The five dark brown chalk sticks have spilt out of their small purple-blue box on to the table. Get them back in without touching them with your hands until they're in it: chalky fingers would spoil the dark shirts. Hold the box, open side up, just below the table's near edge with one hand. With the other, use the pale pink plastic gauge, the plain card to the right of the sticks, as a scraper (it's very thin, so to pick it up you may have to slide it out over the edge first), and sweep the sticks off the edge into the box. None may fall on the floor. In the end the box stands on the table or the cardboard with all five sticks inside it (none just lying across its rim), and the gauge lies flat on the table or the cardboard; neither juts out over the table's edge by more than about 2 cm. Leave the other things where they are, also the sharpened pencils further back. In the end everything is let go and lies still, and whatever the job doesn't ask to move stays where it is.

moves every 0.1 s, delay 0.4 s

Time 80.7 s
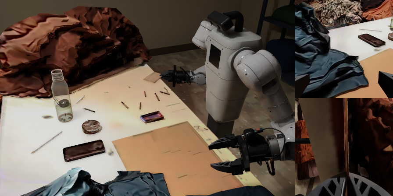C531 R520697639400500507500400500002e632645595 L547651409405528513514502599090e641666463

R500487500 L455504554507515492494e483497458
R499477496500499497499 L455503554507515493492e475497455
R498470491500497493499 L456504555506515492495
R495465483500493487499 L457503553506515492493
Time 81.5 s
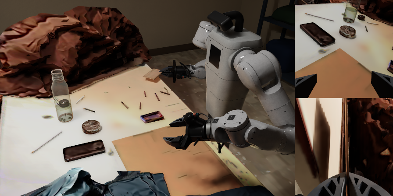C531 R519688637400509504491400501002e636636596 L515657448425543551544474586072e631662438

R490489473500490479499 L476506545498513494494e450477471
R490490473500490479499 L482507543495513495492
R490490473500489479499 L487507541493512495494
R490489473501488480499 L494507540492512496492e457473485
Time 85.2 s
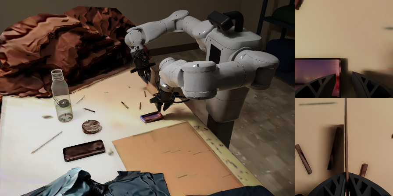C531 R502681581531587463411513456002e550611640 L517690528488595529591499542029e540597437

R500502500 L496502499
R500503500 L496502500
R500502500 L497503501
R500502499 L499503501500500500495e499492507
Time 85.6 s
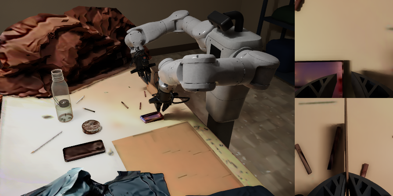C531 R502682581531587463411513456002e550611640 L516690528488595529591499541026e539593439

R499502499 L499504501500500500495e499490508
R500503500 L498503499
R500502500 L499503500
R500500500 L500500500
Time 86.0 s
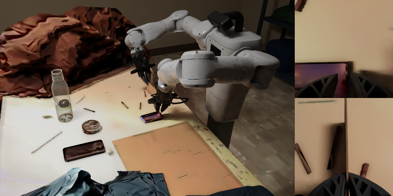C531 R502683581531587463411513456002e550611640 L515691529488595529591500540023e539591441

L500500500
hold
hold
L499504501500500500492
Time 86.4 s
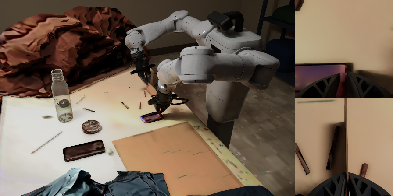C531 R501683581531587463411513456002e550611640 L515693529488595528592500540020e538589443

L498509502500501500492
L498507501500501500484
L500503500500500500487
hold
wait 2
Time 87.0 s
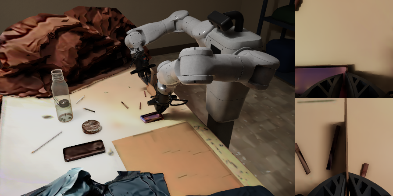C531 R502683581532587463411513456002e550611640 L515694529488595528592500540008e537590444

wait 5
L500495500500502500500
L500490500500503500500
L501480500500508500500
L502472501501513501500
L510476500501520502500e510476498
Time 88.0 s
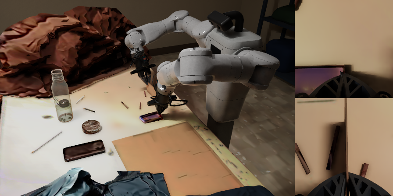C531 R502683581531587463411513456002e550611640 L515694529488595528592500539001e538590444

L521485499500526502500e509477500
L526493497500527502500
L527497499500527502500
L528499500500527502500
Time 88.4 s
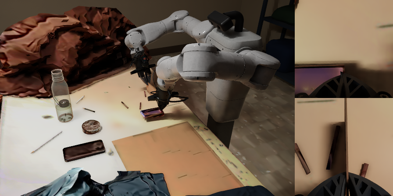C531 R502683581531587463411513456002e550611640 L519686530494595532598499520001e540585443

L528499503500528502500
L527500509500529502500
L524500514500529502500e491501518
R500499501501500501499 L520500525500528501500e486506527
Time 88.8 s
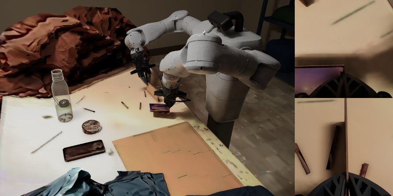C531 R502683581531587463411513456002e550611640 L529685529504595532599501484001e542579444

R499498501503499502499 L517500535500527501500
R501497503504498502499 L516501544500526502500
R504497504503496502499 L516501550500524501500
R509498507502494500499 L519502557500519501500e487520554
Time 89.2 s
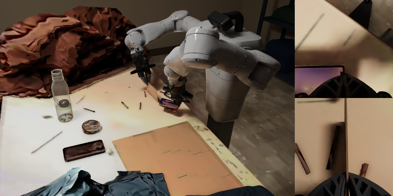C531 R502683581531588463411513456002e550611640 L541685535517594528581503441001e539577453

R512499509501493499499 L521504561501516501500e490527554
R514500511501495498499 L524504561501513499500
R517501514502497497499 L522504557501510500500
R518501514504500495499 L515511542501507501500e501527537
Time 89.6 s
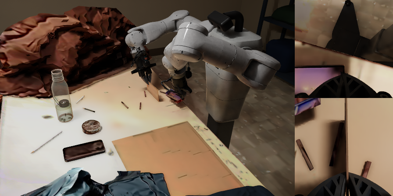C531 R503682582532589469414514451002e551610641 L547686554523595521557504418001e535581473

R518501514504503493499 L509519527500505500500e498536522
R517500513504506493499 L505524516
R516500514504509494499 L502527510
R513500511503509495499 L501524506
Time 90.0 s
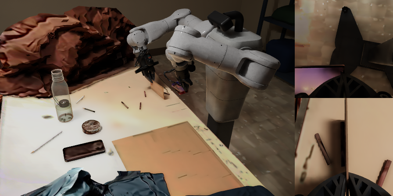C531 R509682587536589472417518448002e553608641 L554688574525595519545505411001e533590490

R512501510503507495499 L503520506
R509501507502505497499 L502510504
R507501505501504498499 L502503502
R504500502
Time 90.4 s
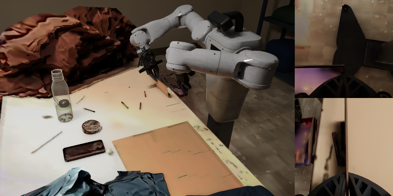C531 R515682591542587473414528457002e556604642 L555698580525595518542505410001e532605495

R502500501 Le500507497
Le500507497
hold
hold
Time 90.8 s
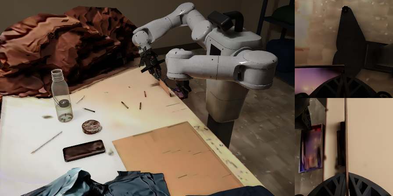C531 R519683594543586472413532463002e558601642 L556702581527595518543505410001e532612495

hold
hold
hold
hold
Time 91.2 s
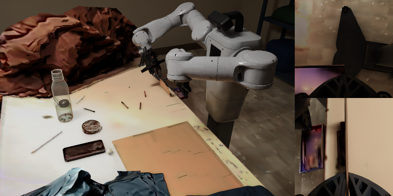C531 R519683594543585472413532464002e558601642 L556702581527595518543505410001e532614494

hold
hold
L499500499
L497500499
L497500499
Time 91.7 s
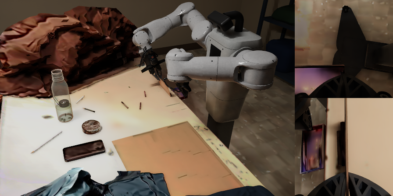C531 R519683594543585472413532464002e558601642 L555702581526595518543505410001e532614494

L496500499e500510496
L497500499e500513495
L499500501
L499500500
L497500499
L498500499
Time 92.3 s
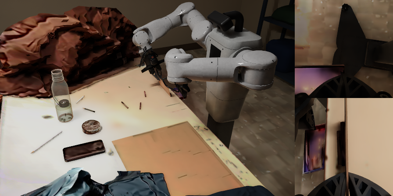C531 R519683594543585472413532464002e558601642 L554702580526595517542505410001e532615493

L497500499e501511496
L497499499e501513495
L500500500500500500500
hold
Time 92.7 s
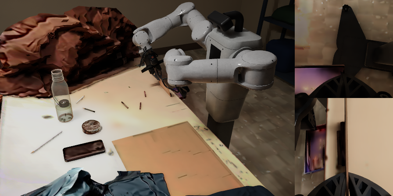C531 R519683594543585472413532464002e558601642 L553702580526595518543505410001e532618492

hold
hold
R503500501501500498499
R506501503502500496499 L499501501500499500500
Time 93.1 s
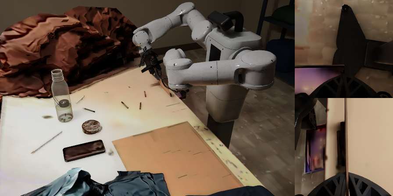C531 R519683594543585472413532464002e558601642 L553702580527595518542505409001e532620492

R509502504503501494499
R511502504503501493499
R512501505503500493499 Le501510497
R511501506503500493499 Le502511497
R509501506503500494499
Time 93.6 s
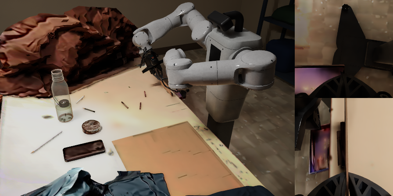C531 R521683595547584473414537465002e558601642 L553702580526595517542505410001e532621492

R507501505503500496499
R502494502501500499499
R498488500499501501499
R488482501498502506499e503468493 Le501509497
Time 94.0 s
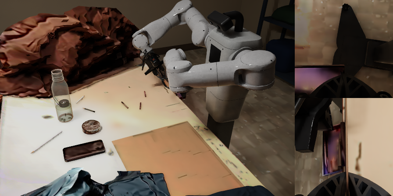C531 R526684597555580476418547467002e555597641 L553702580526595518542505410001e533623491

R481478501497503510499e506460490 Le502509497
R468484502497506516499
R458492499494508521499
R449496497495510519499
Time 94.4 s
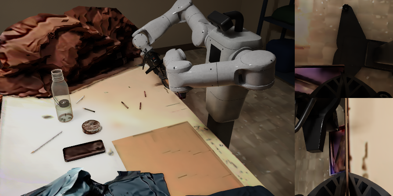C531 R525680596554580473417545468002e555591639 L553702580526595517542505410001e533623491

R443497496496511517499
R447500493497509512499e489516503
R455502494498507507499e485521503
R472508496499504504499
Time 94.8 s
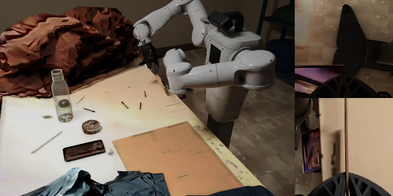C531 R509676596529589464405521476002e557584638 L553702580526595518543505410001e533625491

R486512497499503503499
R495508498 Le501506498
R499503500 Le501505498
hold
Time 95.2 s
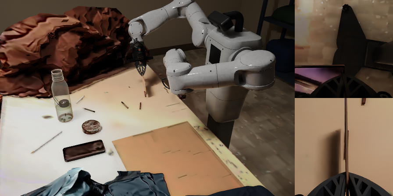C531 R492676594514590459402509485002e555588639 L553702580526595518543505410001e533625491

hold
hold
hold
hold
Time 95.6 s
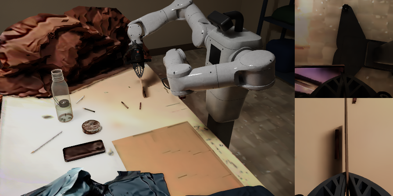C531 R490679594512590459401507487002e553591639 L553702580526595518543505410001e533627491

hold
R501505500 L499500504
R503510500 L497500508
R511508501500499498499 L497500511
R518505502500499496499 L497499512
R523501504501499496499 L499499507
R527500505501498496499 L500499503
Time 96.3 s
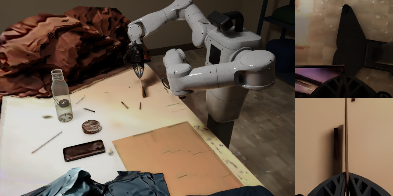C531 R490680594511590459401506487002e553591639 L552702581527595518543505410001e534627491

R530499506501496496499
R530499506501494496499
R528500506502492494499
R527500506502491491499
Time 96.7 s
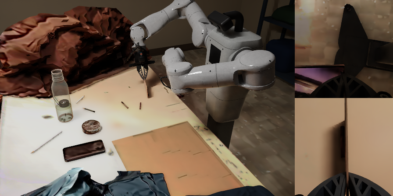C531 R499682595517590459402512485002e555587638 L551702584526595518543505410001e534626495

R522500504502491490499
R517501503503490491499
R511501502502492494499
R508501501501495495499
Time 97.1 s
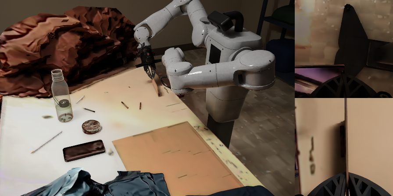C531 R510682597527589463405520477002e557583637 L551702584526595518543505410001e535626495

R504500501501498498499e494495496
Re496493496
hold
hold
